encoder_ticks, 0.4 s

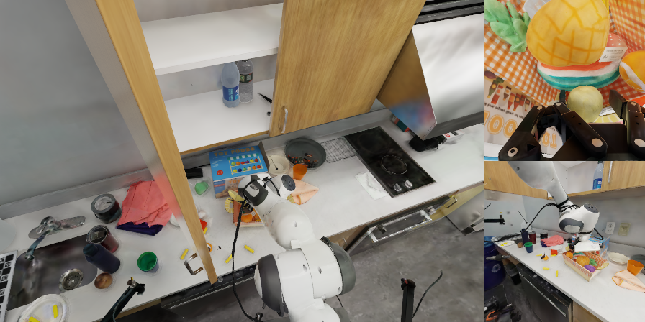R joints 2 26 -2 -113 51 148 -95, 670 52 116, 30 40 -86, -80 60 0, 64. Camera 91 159 1174, 62 -9 -78, -15 -99 0
2066,2343,2029,757,2630,3734,967,64

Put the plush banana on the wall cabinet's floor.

2066,2343,2029,760,2632,3734,967,11
